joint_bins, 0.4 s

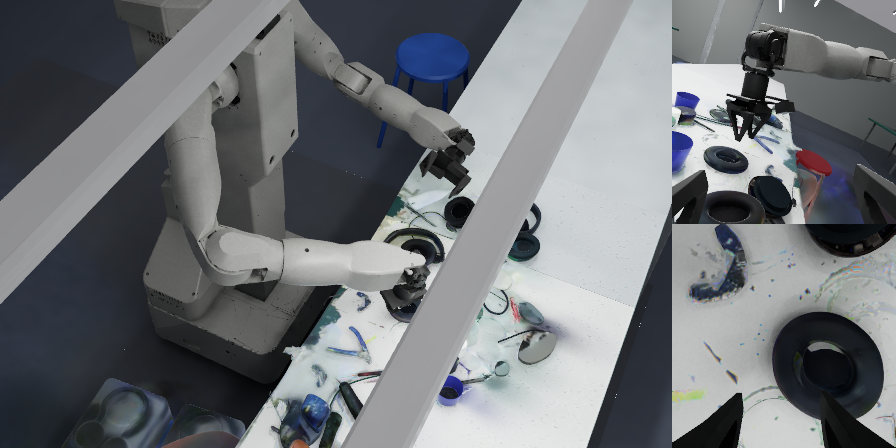R joints -72 -49 89 82 0 25 81, 603 -248 66, -21 14 -97, 56 83 0, 47. L joints 18 31 -23 -89 53 24 66, 570 76 187, 5 -98 17, -91 2 42, 89. Torso joints -380. Base. Camera 1025 -1424 1813, -30 58 -76, 89 45 0

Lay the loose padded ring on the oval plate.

134 132 131 123 134 129 120 131 128 128 128 128 128 128 128 255 128 128 128 128
